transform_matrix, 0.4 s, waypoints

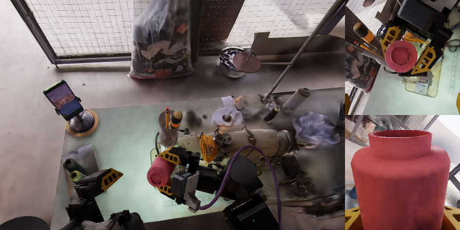R 243 -22 373, 38 92 -8, 76 -26 60, 53. L 166 49 454, 53 -68 -50, -83 -30 -48, 89. Camera 106 -7 852, 50 -11 -86, -13 -99 5
right matrix: -0.531 0.759 0.376 0.243 0.285 -0.258 0.923 -0.022 0.798 0.597 -0.079 0.373; gripper: 0.053
left matrix: -0.178 -0.828 0.532 0.166 -0.668 -0.296 -0.683 0.049 0.723 -0.477 -0.500 0.454; gripper: 0.089

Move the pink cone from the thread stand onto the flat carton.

right matrix: -0.532 0.758 0.377 0.243 0.285 -0.258 0.923 -0.022 0.797 0.598 -0.079 0.373; gripper: 0.040
left matrix: -0.159 -0.837 0.523 0.217 -0.677 -0.293 -0.675 -0.012 0.718 -0.462 -0.520 0.407; gripper: 0.088
